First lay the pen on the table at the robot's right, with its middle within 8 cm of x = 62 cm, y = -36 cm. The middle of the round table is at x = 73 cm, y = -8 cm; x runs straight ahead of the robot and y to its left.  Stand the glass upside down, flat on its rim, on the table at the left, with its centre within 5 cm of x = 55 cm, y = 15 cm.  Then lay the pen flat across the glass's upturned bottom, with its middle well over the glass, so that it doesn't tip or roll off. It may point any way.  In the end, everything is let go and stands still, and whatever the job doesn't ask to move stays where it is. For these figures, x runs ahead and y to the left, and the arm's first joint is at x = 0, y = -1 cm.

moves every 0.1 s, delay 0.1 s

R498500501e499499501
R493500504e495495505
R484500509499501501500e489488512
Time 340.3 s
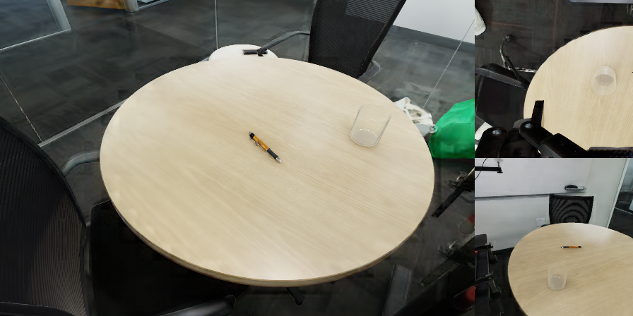C545 R628495376510595528449529419089e701450270

R472501516e481481521
R458502522498503502500e472474531
R445503528497504502500e462468541
R434507533497505503500e452464550
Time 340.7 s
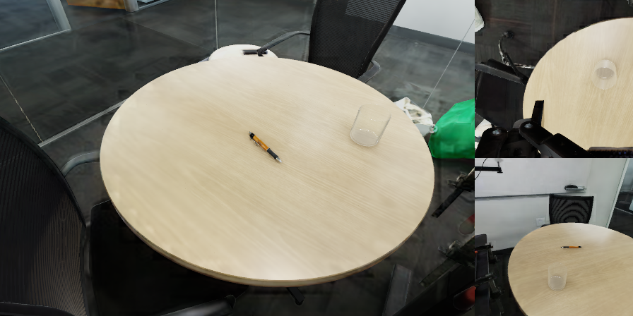C545 R621496381508596528448528419089e696446276

R424513538496506503500e442464558
R415521540495507503500e434467565
R407530542494507502500e425472571
R401540542494508502500e418480575
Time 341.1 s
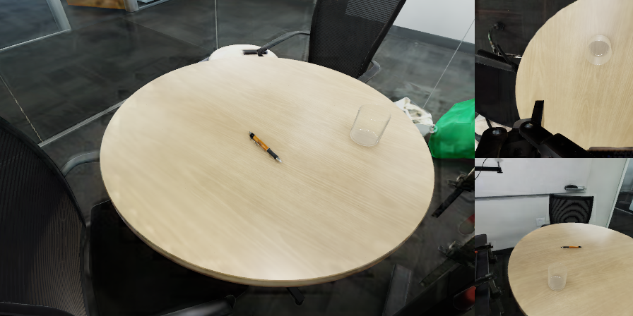C545 R599502390506597525443524421089e681438289

R396551541494508503500e412489577
R393563539494509503500e408500577
R392574534493509503500e405512575
R394584529493510503500e404524573
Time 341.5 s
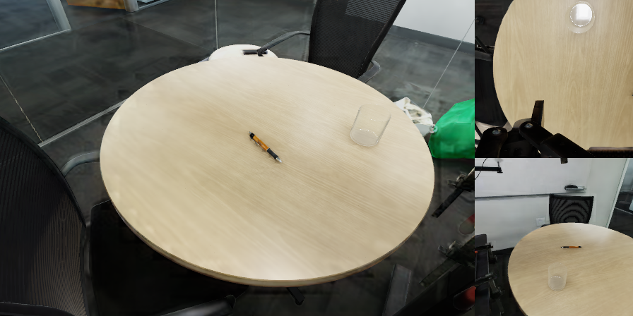C545 R570519399504598519437518424089e659436308

R423561521494508502500e430522553
R426567518495508502500e432530549
R427573513495509503500e433538546
R422587508494510504500e429547545
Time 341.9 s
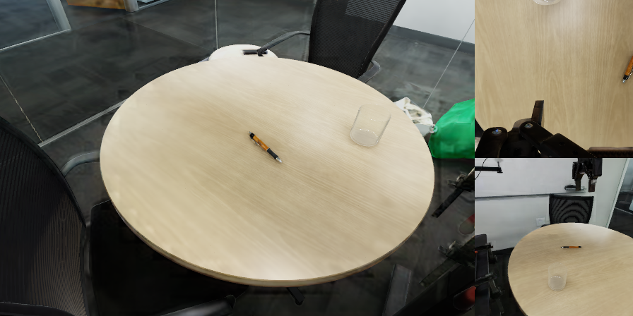C545 R548542402503599514432512428089e636443323

R422602502493511503500e427557545
R427609498493511503500e428565542
R435608496494511502500e435568536
R444601494495510502500e443568530
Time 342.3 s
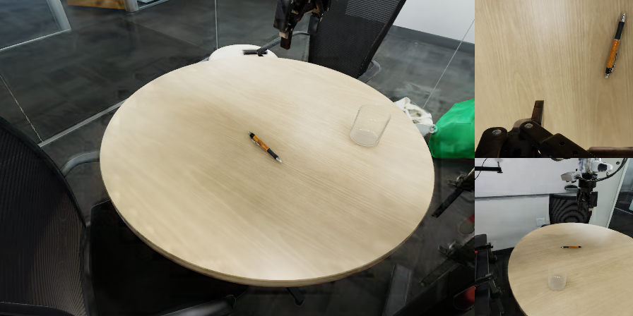C545 R529574400502600506425506434089e618457333

R453591492495510502500e453564523
R461578491496509502500e462558517
R468564492496508502500e470550513
R475549494497507502500e478540509
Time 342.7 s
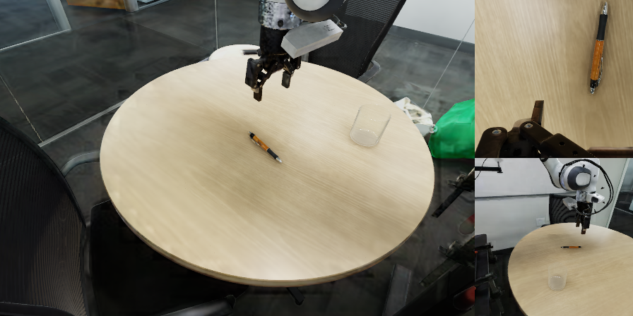C545 R520600395502600502420502440089e606473339

R481531497498506502500e485528505
R486515500499504501500e491517503
R489503501
R491498501
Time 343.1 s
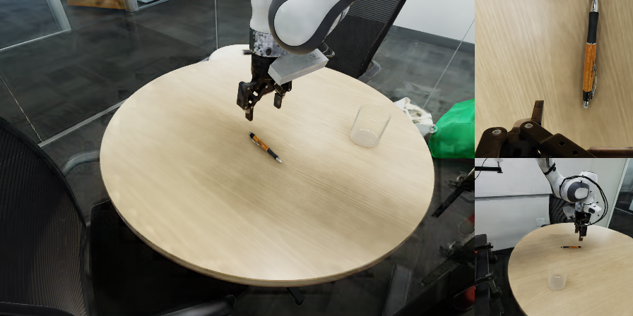C545 R517609394501600500418501443089e602480341

R493497500
R495498499
R496499498
R497500498
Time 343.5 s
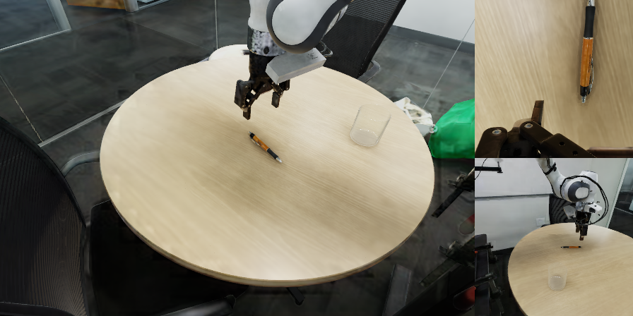C545 R515608395500600501418500443089e602481341

R499500498
hold
hold
hold
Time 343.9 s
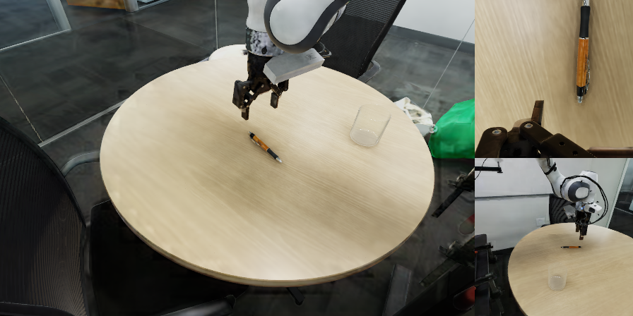C545 R515608394500600500417500444089e601481341

hold
hold
hold
R504507495500500500489
R507514489500501500489
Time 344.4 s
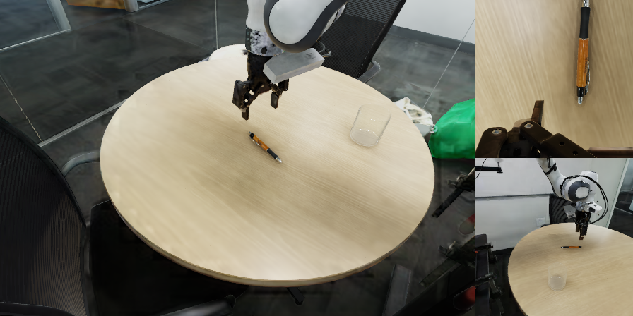C545 R515608394501600500417500444086e601481341

R510522482501501500478
R512527477501501501487
R512530477501501502475
R512532480502501502486
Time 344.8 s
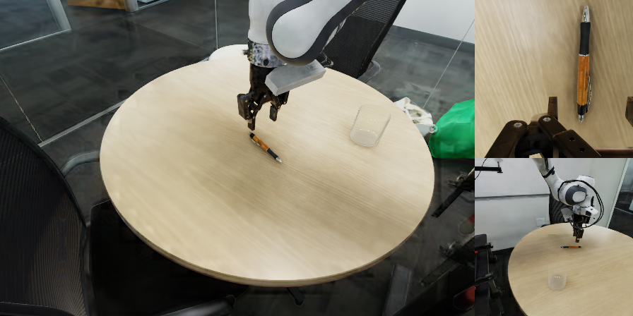C545 R517615389502600499417501445064e600482340

R510531486502501502482
R507530491502501502491
R505526495502500502494
R503522499
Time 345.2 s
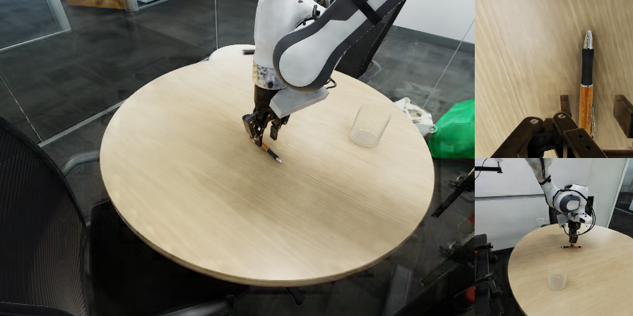C545 R520625385502600499416501446046e599485340

R501513500502500502494
R499506501502500502494
R498501502502500502490
R497499502502500502495
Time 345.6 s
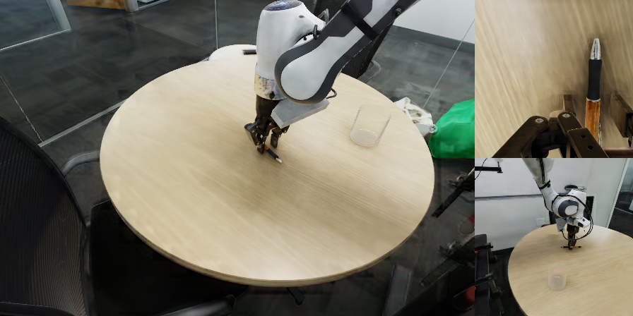C545 R521628384502600499416501446038e598487340

R497499502502500502491
R498499502502500502495
R499499501501500501491
R501500500501499501495
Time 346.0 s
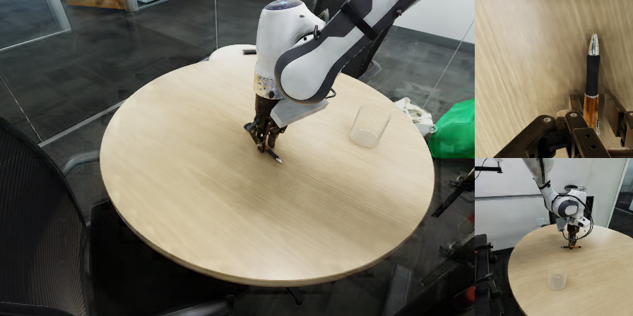C545 R520628385500600500416500446028e598487340

R502500499500499500472
R502500499500500500476
R502500499500500500479
R502500499500500500489
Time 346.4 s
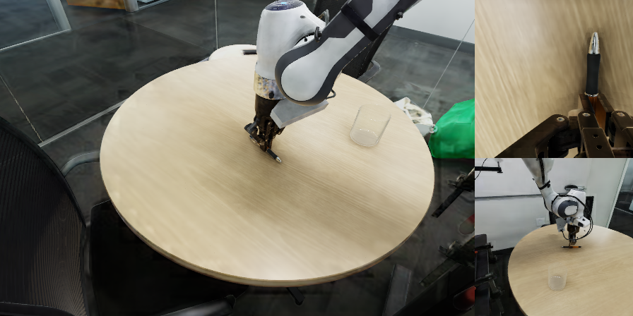C545 R520628385500600500416500446011e598487340

R502487499500500500489
R502474499500500500489
R502453499
R503434499
R509424501
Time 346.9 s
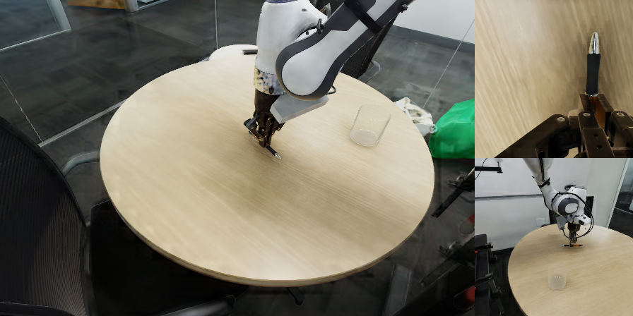C545 R518621386498600501416499446011e600482339

R516421502498500497490
R524434507498499497490
R529449512498499497490
R525470508498499498490
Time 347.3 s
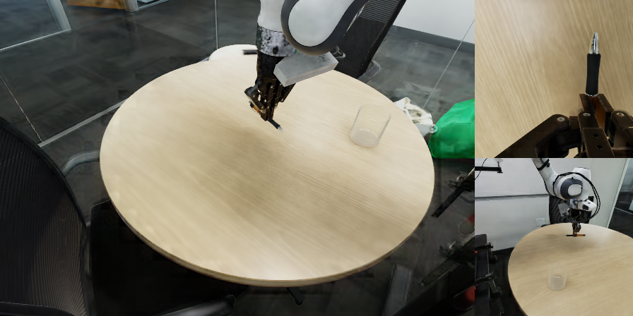C545 R520601390498600502415500447011e605472337

R520485504497498498490
R513493498497498498490
R508496495497497498490
R505495495497497499490
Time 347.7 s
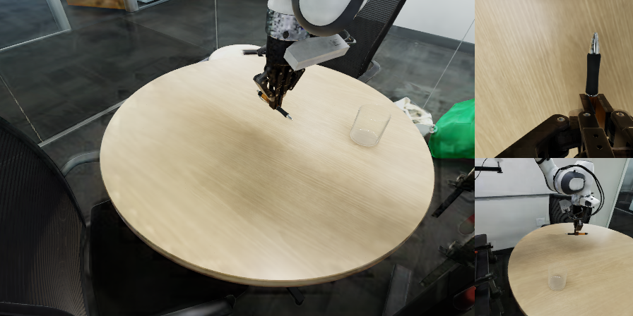C545 R524599392499600502415500447011e608468337

R504494496498497499490
R503493497498498499490
R502494497
R502496498
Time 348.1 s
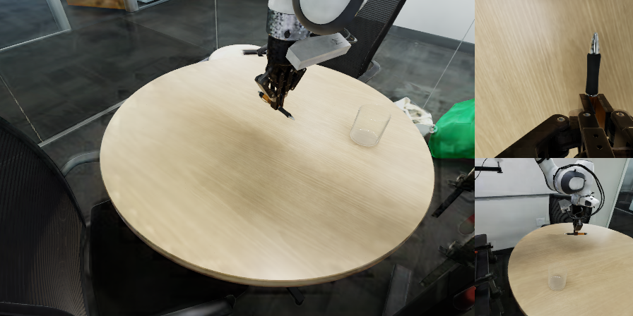C545 R525598391500600501416501446011e608468337

R501498499
hold
hold
hold
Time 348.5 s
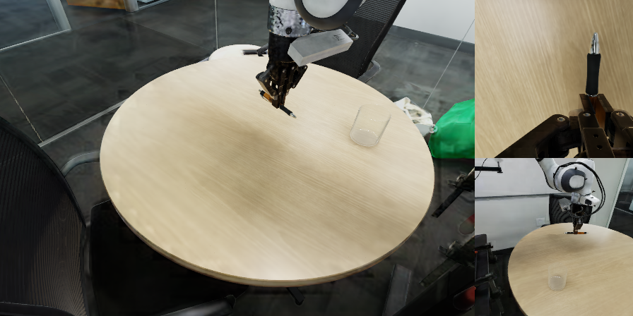C545 R525597391500600500416500445011e609467337

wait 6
R505501508
R512501516500502500490
R519501524500504500490
R524501529500506500490
R526501530500509500490
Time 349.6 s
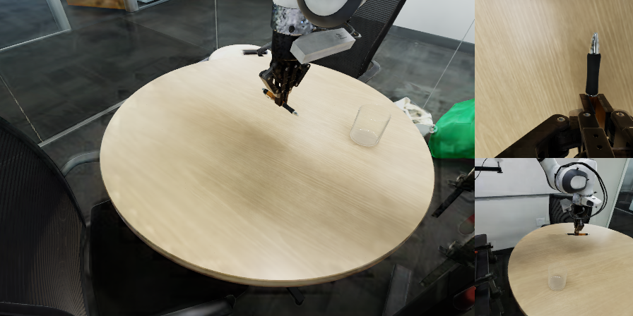C545 R529597396501600500414500448011e610467339

R526500530500512500490
R526500528501514500490
R525499528501515500490
R525499527501516500490
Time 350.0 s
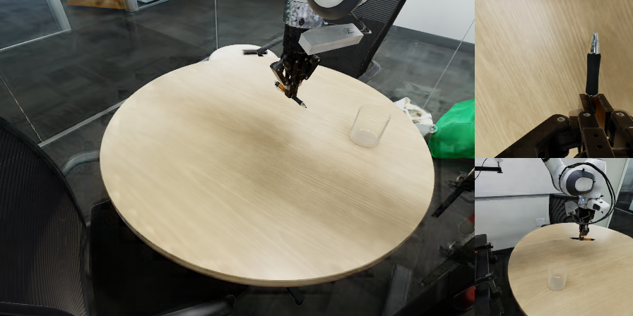C545 R536598405500600499409500459011e612467342

R525499527501517500490
R525499527501517500490
R525499528501518500490
R525499528501518500490
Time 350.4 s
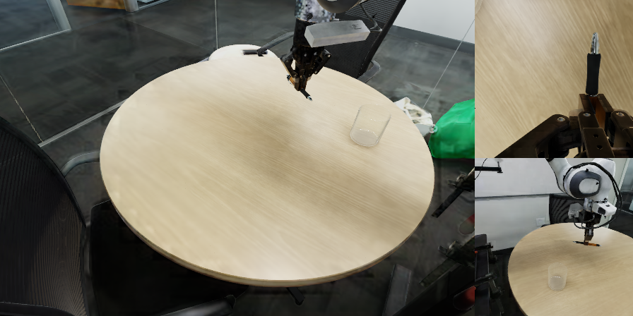C545 R544598413500600499404500473011e614467344

R525499528501518500490
R524500528501518500490
R523501529501518500490
R523502529501518499490
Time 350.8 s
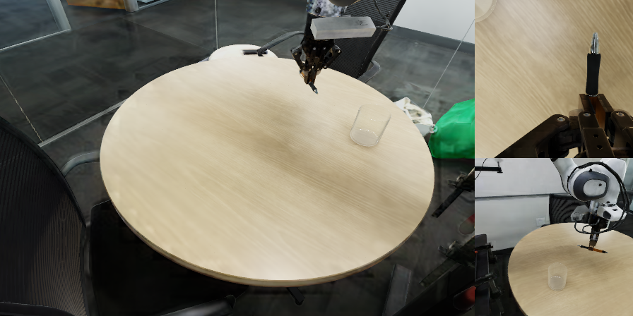C545 R551597422500600499401500489011e616467346

R522503530501517499490
R521505531501517499490
R521507533501517499490
R520510534500518499490
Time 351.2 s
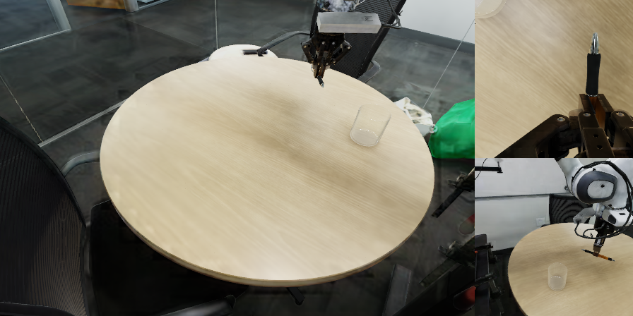C545 R559597429499600500400499505011e618467349

R520512534500518499490
R519514534500518499490
R519516534500517499490
R518518534500517499490
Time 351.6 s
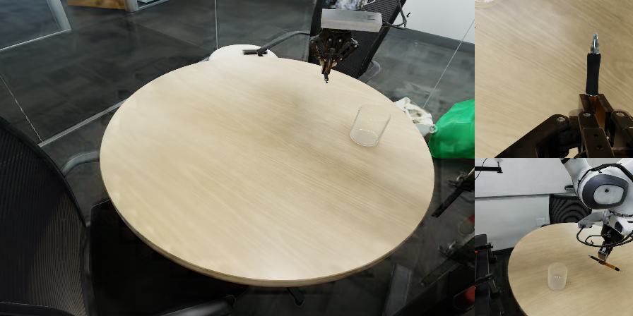C545 R566599438499600500402499521011e619470352

R518519534500517499490
R518522533500517498490
R517524533500516498490
R515527531500514498490
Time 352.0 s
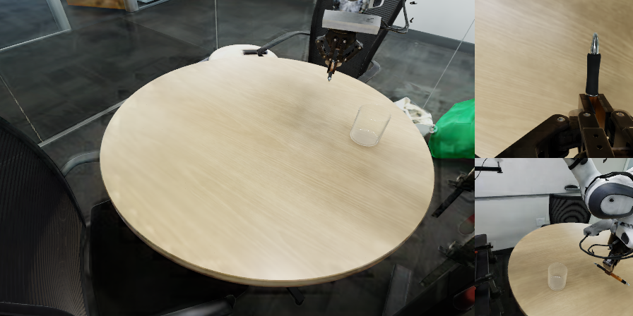C545 R573603445499600499407499536011e620475356

R514530530500511499490
R512534527501508499490
R511537526501506499490
R507539522501504499490
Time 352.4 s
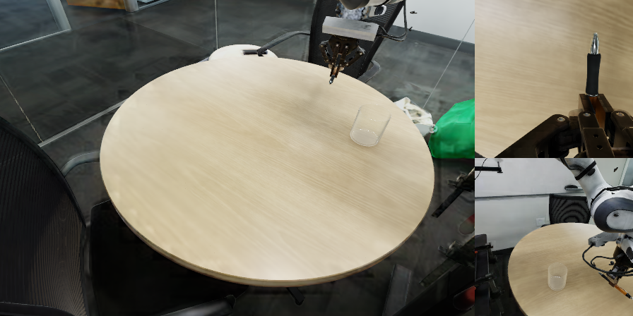C545 R578611451499600499410500543011e620481361

R503538520501503499490
R499533518
R496529515
R495525513
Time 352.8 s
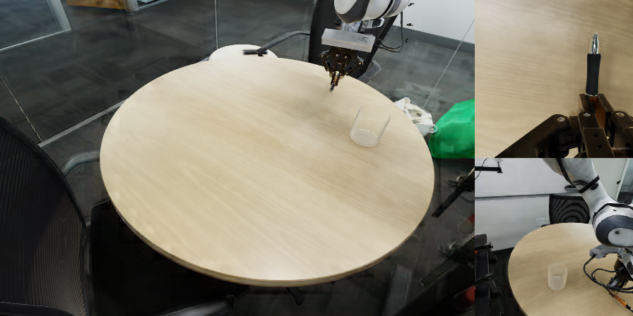C545 R581619453501600498411502545011e619487364

R494522512
R494520511
R495516511
R495515511
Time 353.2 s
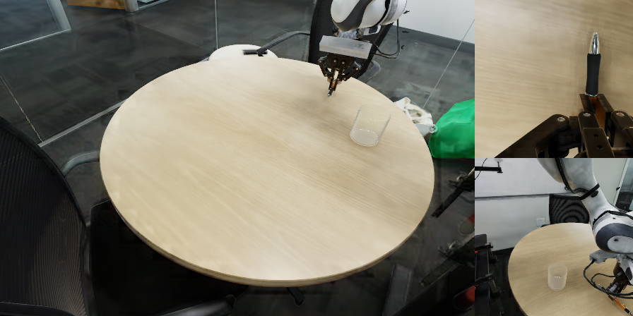C545 R581623454501600498411502545011e619491365

R495515510
R495516510
R495515509
R495513509
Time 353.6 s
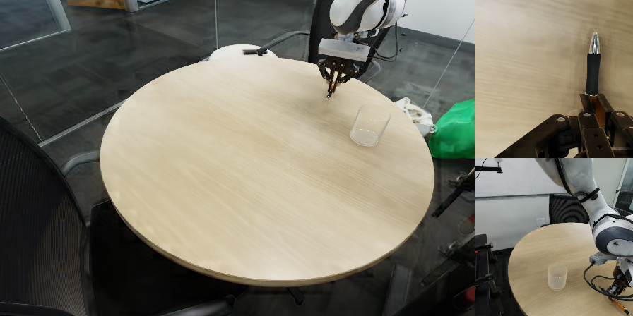C545 R580625454501600498411502545011e619493366

R496511509
R496509509
R496507509
R495507508
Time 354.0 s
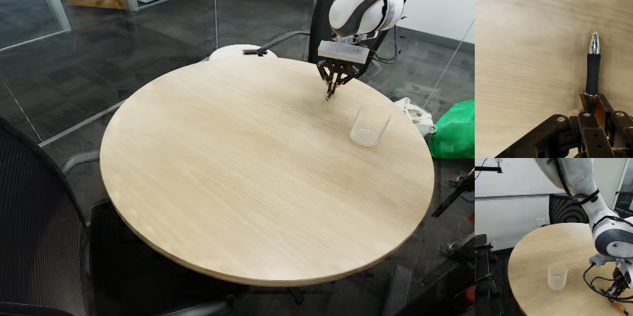C545 R580626455501600498411501545011e618494366

R496507507
R497506505
R499503503
R500501501501500500524
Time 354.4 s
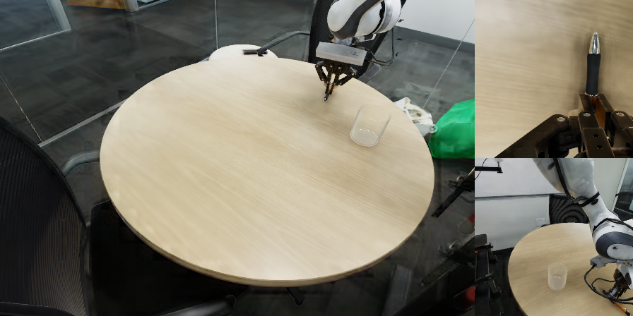C545 R579628456500600499411500545011e618496366

R501501500501500500524
R501501499500500499524
R501500498500500499515
R501498498500499500506
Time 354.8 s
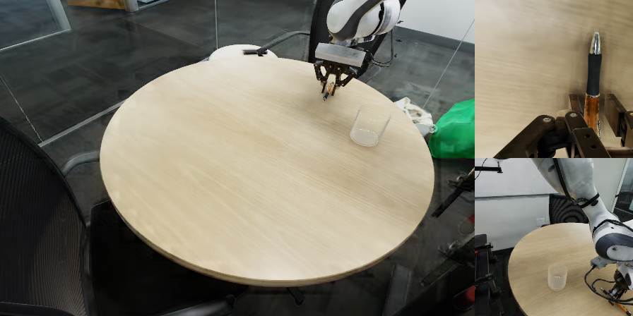C545 R579629457500600500411500546035e618497367

R501498499
R501498499
R501498498
R501498498
R501498499
R501498498
R501498498
R501498498
R501498498
R501498498
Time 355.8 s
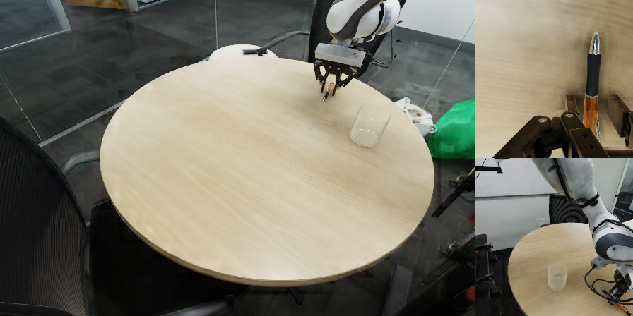C545 R579629457500600500411500545035e618496367

R501488498500500499506
R501477499500500499506
R501459497498500500519
R502445495496500501515
